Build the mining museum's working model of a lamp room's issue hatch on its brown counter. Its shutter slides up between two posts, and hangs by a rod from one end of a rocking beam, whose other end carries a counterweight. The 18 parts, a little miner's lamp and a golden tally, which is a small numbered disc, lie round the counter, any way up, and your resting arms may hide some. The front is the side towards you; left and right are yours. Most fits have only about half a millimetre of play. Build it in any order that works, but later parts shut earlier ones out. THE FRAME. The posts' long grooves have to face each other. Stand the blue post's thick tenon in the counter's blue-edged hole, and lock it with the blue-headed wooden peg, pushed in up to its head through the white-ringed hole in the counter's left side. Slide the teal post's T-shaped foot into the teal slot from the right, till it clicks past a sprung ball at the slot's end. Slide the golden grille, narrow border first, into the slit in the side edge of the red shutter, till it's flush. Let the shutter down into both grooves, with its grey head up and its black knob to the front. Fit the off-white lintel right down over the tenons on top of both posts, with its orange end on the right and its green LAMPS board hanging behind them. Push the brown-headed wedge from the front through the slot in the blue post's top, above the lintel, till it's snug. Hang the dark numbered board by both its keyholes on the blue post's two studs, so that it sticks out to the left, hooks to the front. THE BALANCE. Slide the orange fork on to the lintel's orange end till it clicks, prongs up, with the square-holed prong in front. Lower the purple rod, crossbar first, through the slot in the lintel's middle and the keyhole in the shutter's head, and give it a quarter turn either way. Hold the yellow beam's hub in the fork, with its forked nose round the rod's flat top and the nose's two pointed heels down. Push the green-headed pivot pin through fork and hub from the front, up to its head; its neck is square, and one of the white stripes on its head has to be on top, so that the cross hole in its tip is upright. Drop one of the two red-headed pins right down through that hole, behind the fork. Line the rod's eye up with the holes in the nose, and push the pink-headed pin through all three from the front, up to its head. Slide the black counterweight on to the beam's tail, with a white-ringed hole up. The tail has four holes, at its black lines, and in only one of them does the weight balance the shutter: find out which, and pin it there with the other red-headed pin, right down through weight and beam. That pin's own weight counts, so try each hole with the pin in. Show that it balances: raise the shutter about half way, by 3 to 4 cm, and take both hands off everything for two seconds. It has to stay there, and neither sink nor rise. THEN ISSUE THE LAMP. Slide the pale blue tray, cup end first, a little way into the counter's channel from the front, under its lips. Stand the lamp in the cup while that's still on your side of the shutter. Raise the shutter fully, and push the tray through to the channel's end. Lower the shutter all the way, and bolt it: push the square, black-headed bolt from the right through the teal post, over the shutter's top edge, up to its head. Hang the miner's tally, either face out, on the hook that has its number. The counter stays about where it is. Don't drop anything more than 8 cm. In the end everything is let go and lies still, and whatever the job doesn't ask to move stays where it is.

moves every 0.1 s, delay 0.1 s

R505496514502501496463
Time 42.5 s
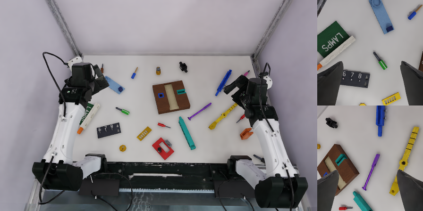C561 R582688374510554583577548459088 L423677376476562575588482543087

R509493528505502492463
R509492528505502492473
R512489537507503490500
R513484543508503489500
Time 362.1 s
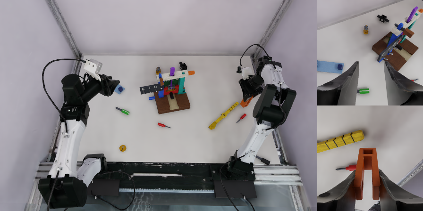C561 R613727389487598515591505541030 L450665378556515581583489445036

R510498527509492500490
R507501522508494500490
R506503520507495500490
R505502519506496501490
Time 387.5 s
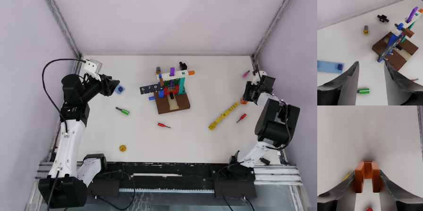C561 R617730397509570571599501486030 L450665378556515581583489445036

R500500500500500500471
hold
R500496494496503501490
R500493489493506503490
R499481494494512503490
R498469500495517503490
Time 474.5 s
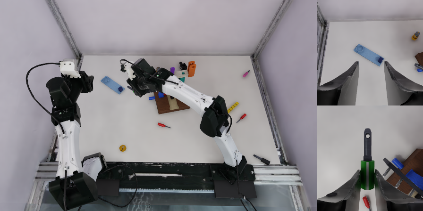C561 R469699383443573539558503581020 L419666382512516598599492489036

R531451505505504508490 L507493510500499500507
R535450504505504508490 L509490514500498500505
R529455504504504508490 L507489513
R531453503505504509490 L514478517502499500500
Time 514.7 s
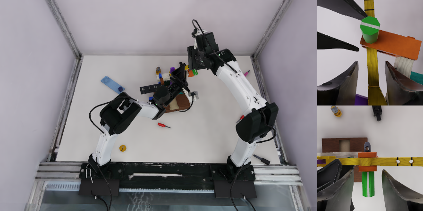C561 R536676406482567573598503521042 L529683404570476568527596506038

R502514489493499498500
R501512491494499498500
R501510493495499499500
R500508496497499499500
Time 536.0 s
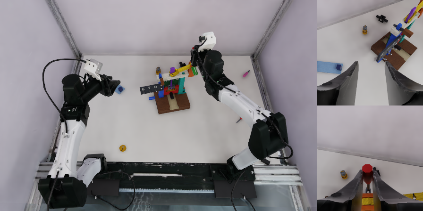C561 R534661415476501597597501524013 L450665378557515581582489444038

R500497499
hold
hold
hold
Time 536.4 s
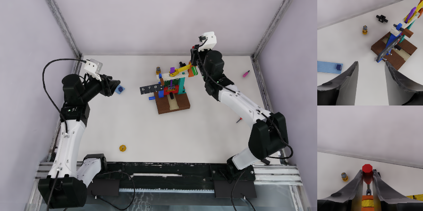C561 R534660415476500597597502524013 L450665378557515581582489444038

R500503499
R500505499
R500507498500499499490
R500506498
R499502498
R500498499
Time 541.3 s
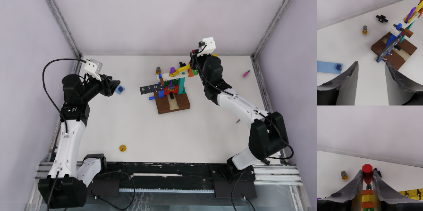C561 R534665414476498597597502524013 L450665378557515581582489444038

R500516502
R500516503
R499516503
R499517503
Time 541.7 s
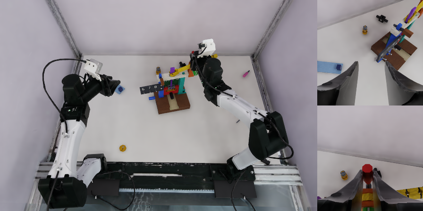C561 R534666414476497597597502524013 L450665378557515581582489444038

R500518503
R500519502
R500517503
R500513503
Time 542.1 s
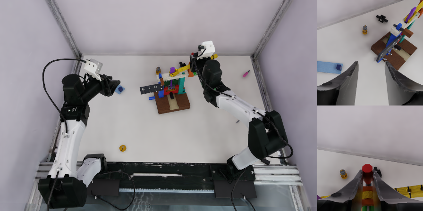C561 R534669414476497597597501524013 L450665378557515581582489444038

R500510503
R500509502
R500509502
R500510502
R500510502
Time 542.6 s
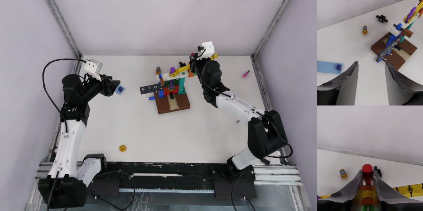C561 R534670414476497597597501524013 L450665378557515581582489444038

R500508502
R500504501
hold
hold
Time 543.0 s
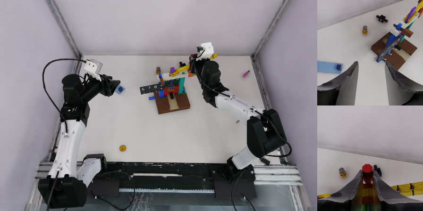C561 R534671414476498597597501524013 L450665378557515581582489444038

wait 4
R500501500499500500523
R500500500500500500523
R500500500500500500521
hold
R500498499
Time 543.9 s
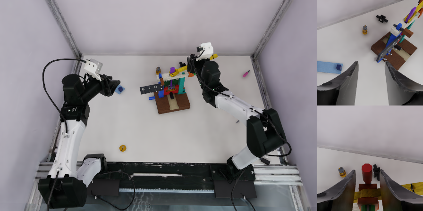C561 R534672415476499597597501524035 L450665378557515581582489444038

R500497499
R500497499
R500498499
R500498499
R500498499
R500497499
R500498499
R500498499
R500498499
R500498499
R500498499
R500498499
R500498499
R500498499
R500498499
R500498499
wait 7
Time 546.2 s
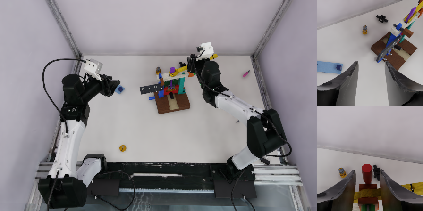C561 R534671414476498597597501524035 L450665378557515581582489444038

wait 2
R502502492497500498500
R504504484494500497500
R514496477493501497500
R524487475494502498500
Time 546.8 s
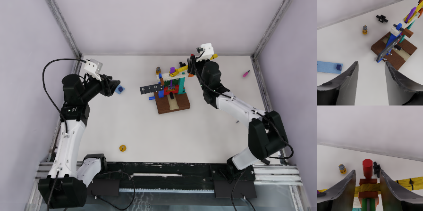C561 R535672412476502597597501524035 L450665378557515581582489444038

R524489482495503498500
R528489494496504499500
R533494507496507499500
R538493514496508499500
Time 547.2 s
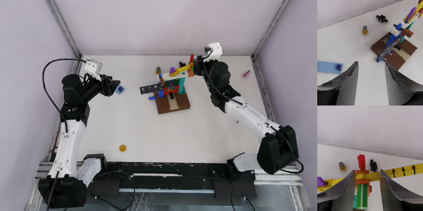C561 R543665405479504598598500521035 L450665378557515581582489444038

R538481515499509501500
R539471516502508503507
R540469516503509504507
R543473516502509504505
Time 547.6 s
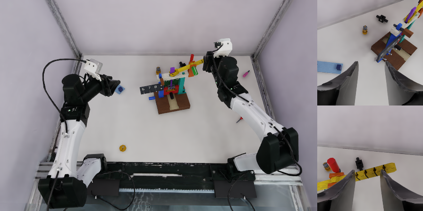C561 R555662409489506599599500511041 L450665378557515581582489444038

R532478512501507504500
R531480513502507505500
R533482515503507505500
R540481518504509505500
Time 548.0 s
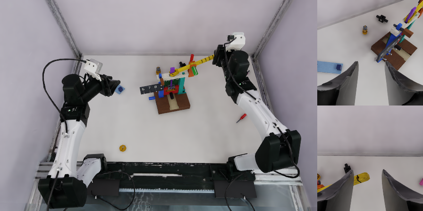C561 R566657412497504600600502502041 L450665378557515581582489444038

R534483518504508505500
R533485520505508505500
R533487521506508505500
R541485523508510506500
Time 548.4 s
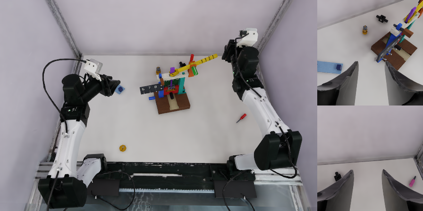C561 R577654414507502600600504493041 L450665378557515581582489444038

R536483521508509506500
R536483521509510506500
R537486522509510506500
R544490525509512506500
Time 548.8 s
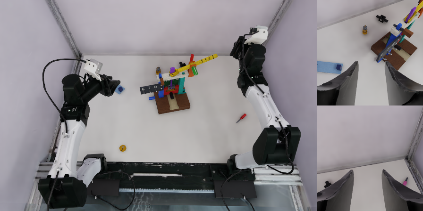C561 R587653418515499599599507485042 L450665378557515581582489444038

R539492522507511505500
R537499522505511505500
R535505522504511505500
R539510525504512506500
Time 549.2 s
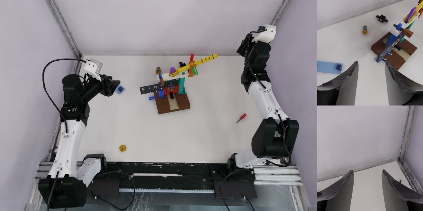C561 R597655423524498597597510476042 L450665378557515581582489444038

R535510522503511505500
R533516521502511505500
R529517520502511505500
R531521522501511505500
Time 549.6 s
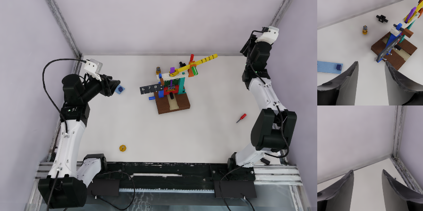C561 R606664428533503594593513467042 L450665378557515581582489444038

R528517520501510505500
R527522519500510505500
R525524518500510505500
R525530519499510505500
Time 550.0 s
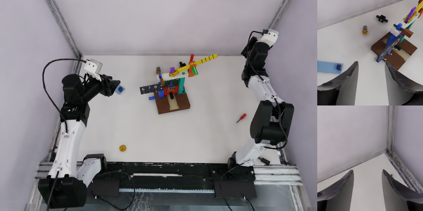C561 R611673432540508591590514460042 L450665378557515581582489444038

R522525517500509504500
R522528515499509504500
R520528514499509503500
R521532516499510504500
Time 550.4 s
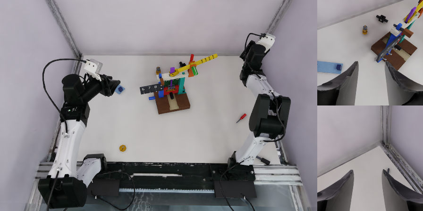C561 R614684434544516588588513454042 L450665378557515581582489444038

R519526514500509503500
R519529513499509503500
R520530511499510503500
R521535512498510503500
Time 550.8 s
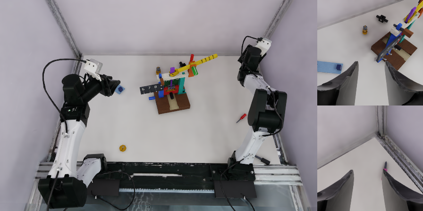C561 R616695436548522585585512449042 L450665378557515581582489444038

R519530511499509503500
R519533509498509502500
R519533507499510502500
R519538508498510502500
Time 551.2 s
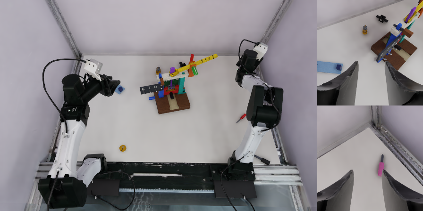C561 R618706437551528581583510445042 L450665378557515581582489444038

R518532507499509502500
R517531506498509502500
R516526505500509501500
R517524506500509501500
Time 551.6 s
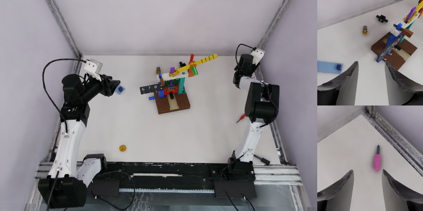C561 R620717437554534577580507440042 L450665378557515581582489444038

R516526505499508501500
R515522505500507501500
R514517505501507501500
R514513505501506500500
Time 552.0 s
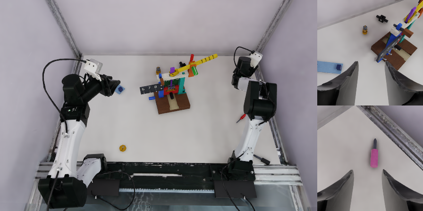C561 R621725437556537574578505438042 L450665378557515581582489444038

R514512505501506500500
R513512505501506500500
R513512504501506500500
R513512504501506500500
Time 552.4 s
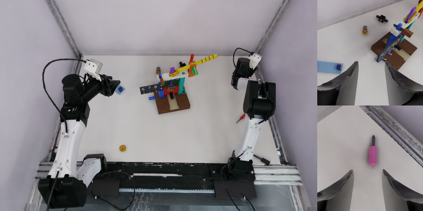C561 R621728436557539572577504437042 L450665378557515581582489444038

R513511504502506500500
R512508505502505500500
R512505505503505500500
R512503506503505500500
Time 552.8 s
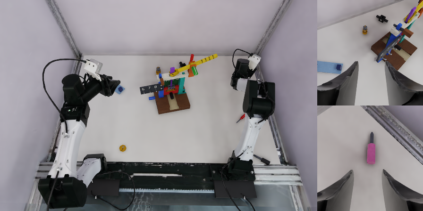C561 R622730436558540571577503436042 L450665378557515581582489444038

R512503506503505500500
R512503506503505500500
R510503504503504500500
R507502502502503500500
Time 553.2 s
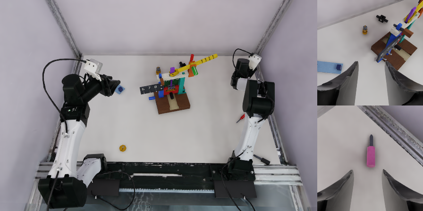C561 R624731437560539570575504434042 L450665378557515581582489444038

R504499501
R500497502
R499498501
hold
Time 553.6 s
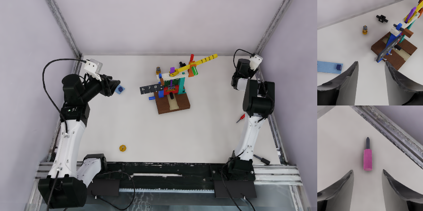C561 R625731437561538570574505433042 L450665378557515581582489444038

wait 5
R503507505
R507512510
R507513510
R508515509
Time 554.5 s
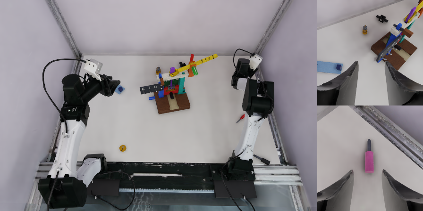C561 R626733440561537570573505432042 L450665378557515581582489444038

R508513507
R508509509
R507507509
R505506507
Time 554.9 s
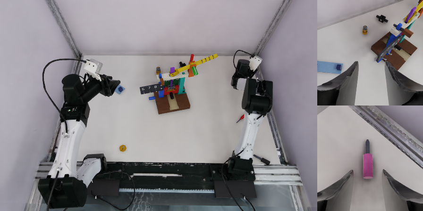C561 R628737441562538569573505431042 L450665378557515581582489444038

R504506507
R504506507
R504507508
R505507506
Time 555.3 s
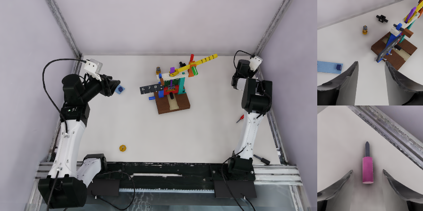C561 R629739443562538569572506431042 L450665378557515581582489444038

R504505505
R502503503
R501500503
R500500503
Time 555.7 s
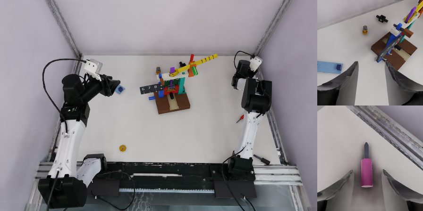C561 R630740443562538568572506431042 L450665378557515581582489444038

R500500503
R500500503
R501500502
hold
hold
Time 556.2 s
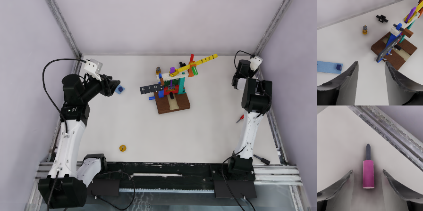C561 R630740444561538570573506432042 L450665378557515581582489444038

hold
hold
R499500500500500500460
R499498500500500500460
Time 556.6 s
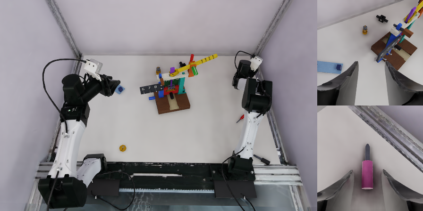C561 R630740444561538570574505433035 L450665378557515581582489444038

R499498500500500500472
R499499500500500500486
R499498500500500500486
R499498500500500500486
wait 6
R499494498498500500490
R499489496496500501490
R495469497497499500490
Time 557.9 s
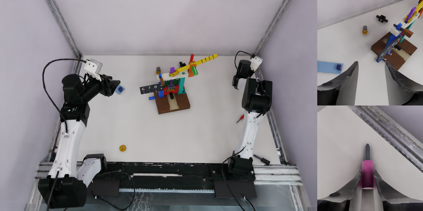C561 R630740444561538570574505433015 L450665378557515581582489444038

R490449497499497500490
R484429496502496499490
R481412497506495499490
R483428498506496499490
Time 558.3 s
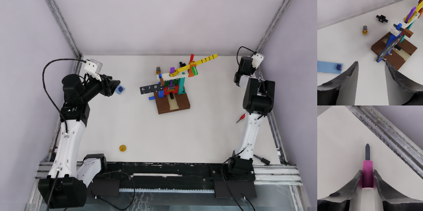C561 R629728442560539570575504434015 L450665378557515581582489444038

R479434494505495499490
R478441489504495499490
R476438483503494499490
R473427479505494498490
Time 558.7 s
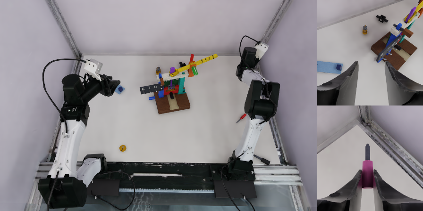C561 R624709442557534574578507437015 L450665378557515581582489444038

R468425476506493498490
R464431474505493498490
R457444472503492499490
R452455472501491499490
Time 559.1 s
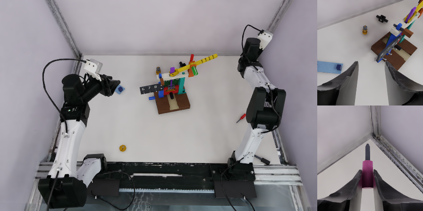C561 R614684438553524581582511444015 L450665378557515581582489444038

R447463470500491499490
R446466469500491498490
R451473470500492498490
R458478472500494498490
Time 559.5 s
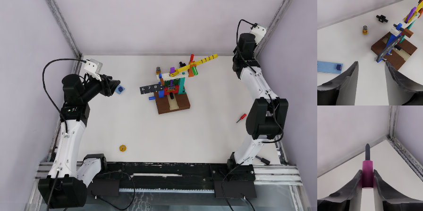C561 R595670432542521588588513455015 L450665378557515581582489444038

R465483474500495499490
R479493480
R478495479499498499490
R475494477499497499490
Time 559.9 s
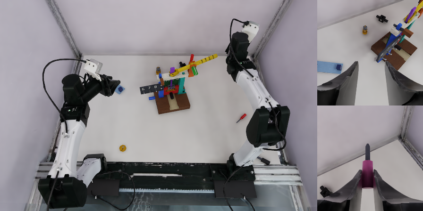C561 R586664428537519591591513461015 L450665378557515581582489444038

R467491474500496499490
R474491478500497499490
R475490478501497499490
R476492477500497499490
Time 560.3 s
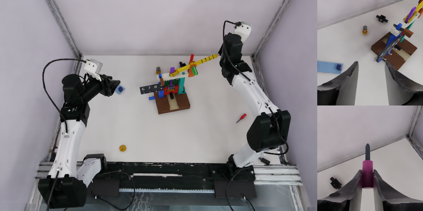C561 R573660423530517594594513468015 L450665378557515581582489444038

R471493474500496499490
R478496478499497499490
R475495476500496500490
R476496475500496500490
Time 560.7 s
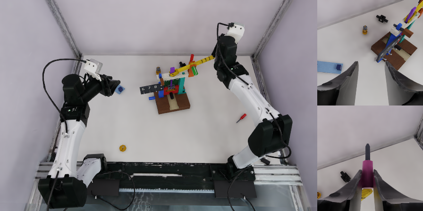C561 R564656418524515596596514474015 L450665378557515581582489444038

R471496472500495500490
R477498476499496500490
R477498475500496500490
R478500474499496500490
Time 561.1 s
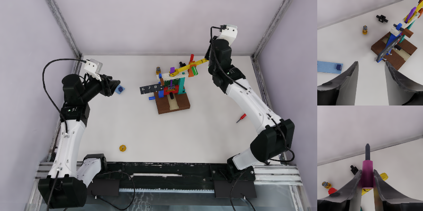C561 R554653412516514598597514482015 L450665378557515581582489444038

R473501470500495499490
R478501475500496500490
R478502474500495500490
R478504475500495500490
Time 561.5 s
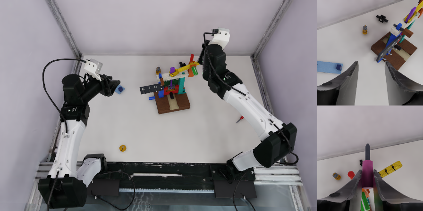C561 R545651405510513599598514489015 L450665378557515581582489444038

R473506471499493500490
R478506475499494500490
R478509475499494500490
R479514475499494499490
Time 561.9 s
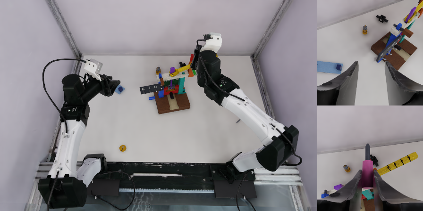C561 R535651398501512599599514498015 L450665378557515581582489444038

R473519472499492499490
R478514478500493500490
R480518482500493500490
R483523485500494499490
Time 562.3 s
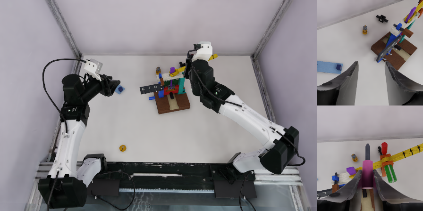C561 R527656391491514599599512507015 L450665378557515581582489444038

R480531483499492498490
R483524486499493499490
R486526489499494499490
R489529491499494499490
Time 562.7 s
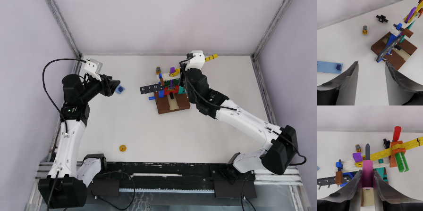C561 R521664387486517597599509513015 L450665378557515581582489444038

R487540490498493497490
R489534492498494497490
R489530491498494497490
R490527493498494497490
